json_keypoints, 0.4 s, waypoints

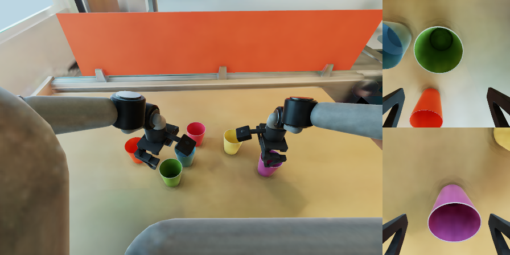R 441 -190 121, 0 -1 -100, 100 -10 0, 89. L 406 150 164, 1 -1 -100, -91 41 -1, 89. Base. Camera 62 60 634, 70 -1 -72, -1 -100 0
{"right": {"points": [441.3, -188.5, 241.0, 386.4, -184.7, 121.1, 495.2, -195.1, 120.8]}, "left": {"points": [405.1, 151.1, 284.0, 355.9, 172.4, 163.5, 455.9, 127.9, 164.5]}, "base": [0.0, 0.0, 0.000]}

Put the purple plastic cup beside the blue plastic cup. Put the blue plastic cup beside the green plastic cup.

{"right": {"points": [446.4, -186.6, 237.7, 391.5, -182.6, 118.0, 500.2, -192.8, 117.5]}, "left": {"points": [464.7, 113.9, 257.9, 431.3, 155.7, 137.4, 500.2, 71.0, 138.4]}, "base": [0.1, 0.0, 0.000]}
